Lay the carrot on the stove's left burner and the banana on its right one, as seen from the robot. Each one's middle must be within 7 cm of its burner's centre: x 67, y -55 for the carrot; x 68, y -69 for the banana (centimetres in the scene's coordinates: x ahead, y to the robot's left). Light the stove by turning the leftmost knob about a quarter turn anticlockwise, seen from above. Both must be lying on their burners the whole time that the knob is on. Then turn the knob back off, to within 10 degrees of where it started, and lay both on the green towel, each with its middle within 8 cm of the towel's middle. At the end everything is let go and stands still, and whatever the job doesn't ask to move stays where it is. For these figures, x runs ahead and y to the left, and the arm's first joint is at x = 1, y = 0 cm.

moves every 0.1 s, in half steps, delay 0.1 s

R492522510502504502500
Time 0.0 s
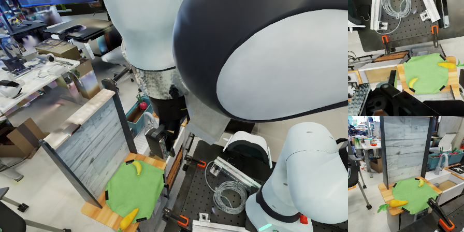C544 R504575309514598514447520417084e612519285

R483544520506510506500
R475566531508514508495
R471580539512518510495
R469584545514520510494
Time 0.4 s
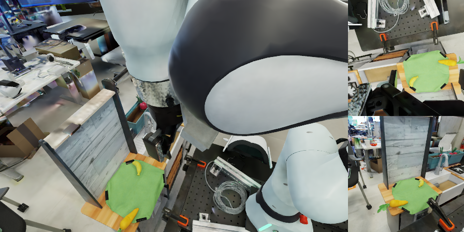C544 R502581310512598515444519419081e612518285

R469584547516520510500
R469584549516522510495
R469582549516522512500
R469582549516520512495
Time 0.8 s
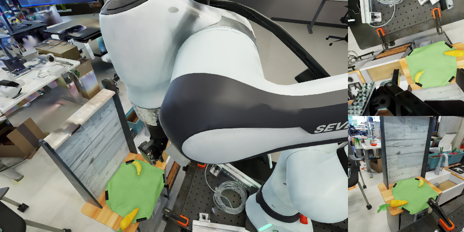C544 R497594316509598518436520426075e609518284

R469580549516520512500
R469580547516520510495
R469580547516520510500
R467580547514520510494
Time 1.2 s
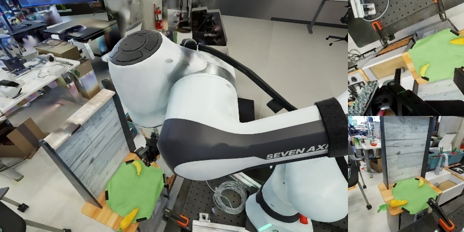C544 R493606321506597523428520433070e604516284

R467582547514520510500
R467582547514520510500
R465582547514520510500
R465582545514520510495
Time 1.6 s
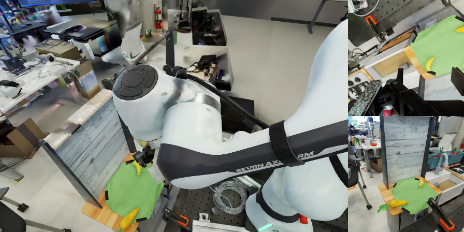C544 R488618327503596528421520442066e596514285

R465584545514520510495
R463584545512520512494
R463584543512520512500
R463586541512520512495
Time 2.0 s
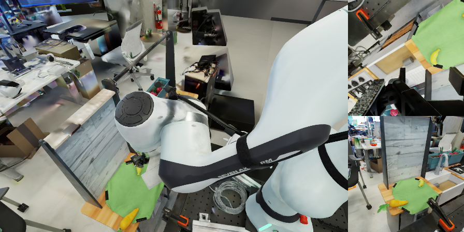C544 R484630333502594535415520451060e586513289

R461586541510520512500
R459586539510520512495
R457586537508520512500
R453586537506520512500
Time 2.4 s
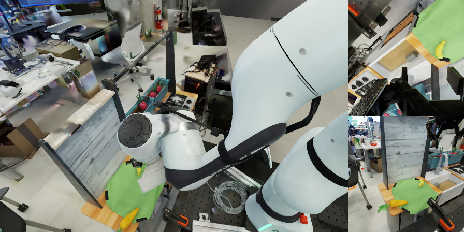C544 R481642340501591541410519460055e574513297

R449586535506520512500
R447588535504520512495
R447590535506520512495
R449590541506522512493
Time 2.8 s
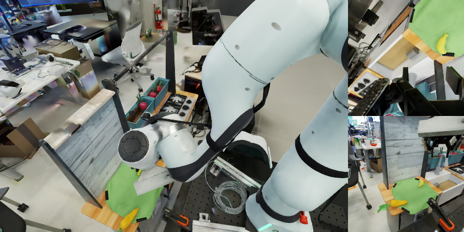C544 R476654345499589546406515468051e562515311

R451590545508522512500
R451590545510522510495
R451590543512522510500
R451590541512520510500
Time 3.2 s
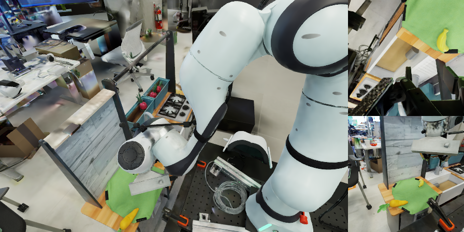C544 R472666350499587549403511478045e550522326

R451590543512520512500
R451590545512520512495
R453590547514520510495
R451590545514518510494
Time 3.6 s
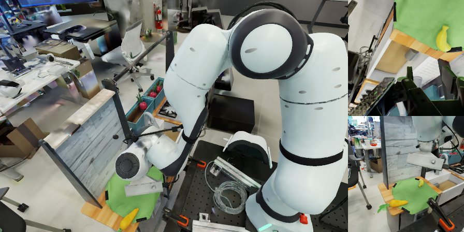C544 R467679355499585553401507488041e540532334

R449588543512516510500
R447588541512514510500
R447588543512514508500
R447584541510512506500
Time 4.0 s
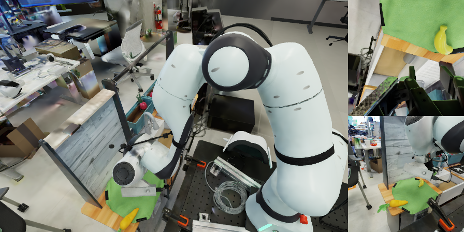C544 R462691360501583556400503496037e531543339

R451574535508508506500
R455564531508506506500
R465542525508504504500
R469532523508502504500
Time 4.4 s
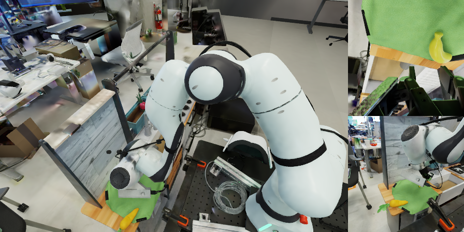C544 R457702364502582557400502500037e524553342

R473524521508502504500
R475520521508502504500
R476518519506502502500
R478518519506500502500
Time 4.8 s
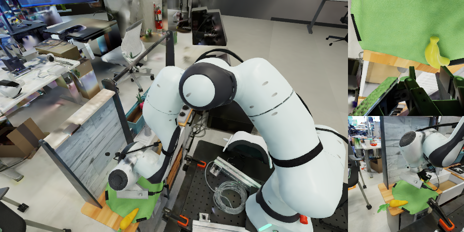C544 R454706365502582558400501501037e522558343

R480516517506500502500
R480516517506500502500
R482516516506500502500
R484510516508500502500
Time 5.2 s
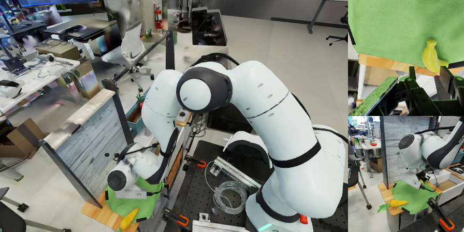C544 R453709366502582558400501502037e520561343

R486506514508498502500
R488500512506498502500
R490498512506500502500
R492496512506500502500
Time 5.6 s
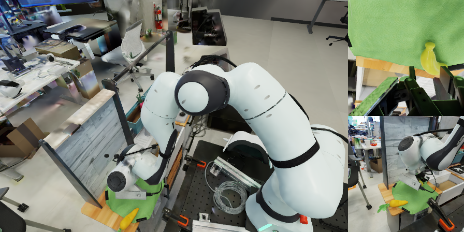C544 R452711366501581558400501502037e520563343

R492496512506500502500
R494498510
R496498506
hold
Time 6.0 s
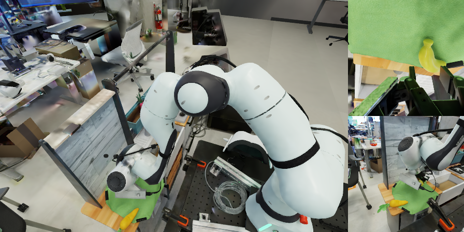C544 R451710367501580560400500502037e519563343

hold
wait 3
R500510498
R498520496500502500500
R496532494500504500500
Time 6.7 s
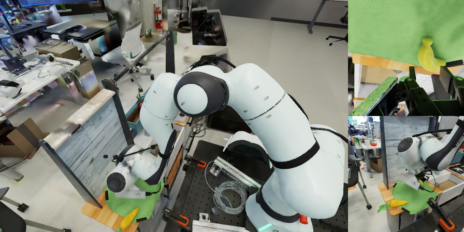C544 R451710368501580560400500502037e519564342

R494540494
R494532496
R494532496500504500500
R494528498
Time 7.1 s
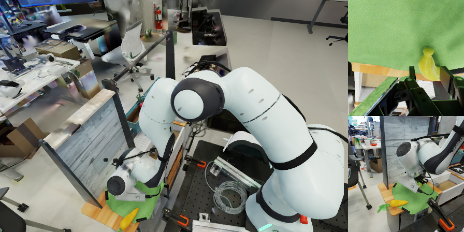C544 R451715367502580560400500503037e517567342

R494522498
R496522498
R496520498
R496516500
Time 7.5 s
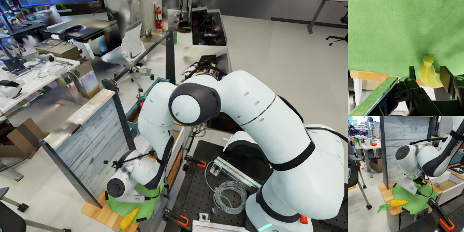C544 R450718366503580560400500504037e516570342

R496516500
R498514500
R498512500
R498510500
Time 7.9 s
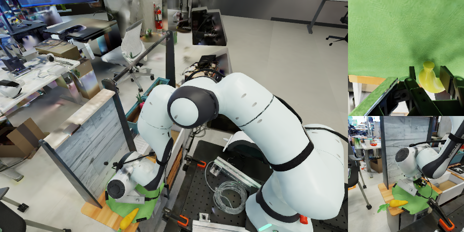C544 R450721366503580560400500505037e515572342

R498506500
R498504498
hold
hold
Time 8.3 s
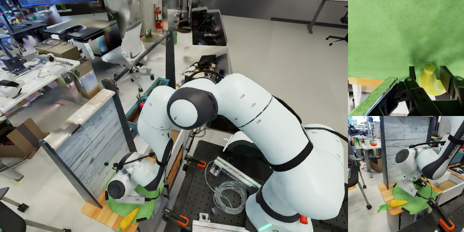C544 R450722366503580560400500505037e515573342

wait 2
R500500500500500500463
R500500500500500500463
R500500500500500500465
R500500500500500500475
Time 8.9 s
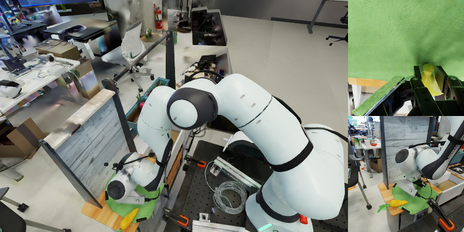C544 R450722366503580560400500505020e515573342

R500500500498500500484
R500500500498500500486
R500500500498500500486
R500500500498500500486
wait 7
